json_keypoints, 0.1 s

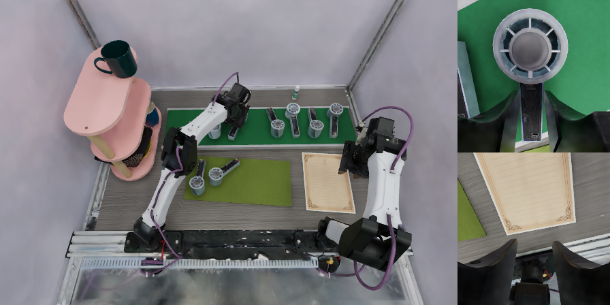R 197 -377 184, 32 -9 -94, -30 -96 0, 43. L 488 -2 64, 47 -21 -86, -39 -92 1, 29. Camera -166 16 966, 49 2 -87, 0 -100 -2
{"right": {"points": [158.8, -365.5, 297.4, 206.5, -346.8, 184.4, 187.9, -406.9, 184.1]}, "left": {"points": [432.4, 22.6, 167.1, 478.9, -25.0, 64.3, 498.0, 20.1, 63.7]}}

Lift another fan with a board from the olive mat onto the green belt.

{"right": {"points": [158.7, -365.3, 297.6, 206.5, -346.5, 184.6, 187.8, -407.2, 184.4]}, "left": {"points": [439.3, 25.5, 178.1, 493.5, -15.7, 77.8, 506.6, 16.9, 77.6]}}
